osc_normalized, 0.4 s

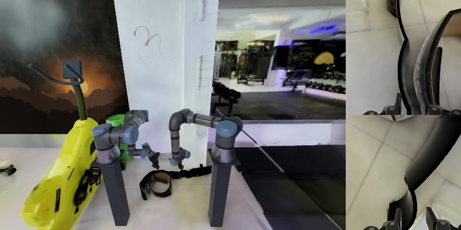R 450 -118 135, 9 -15 -98, 85 52 0, 36. L 461 136 141, -13 -43 -89, -98 17 6, 28. Camera -740 -78 1212, 94 2 -34, 2 -100 -2

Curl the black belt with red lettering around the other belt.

[0.002, 0.002, 0.000, -0.014, 0.003, 0.035, 0.18, 0.027, -0.022, 0.001, 0.000, 0.019, 0.043, 0.37]
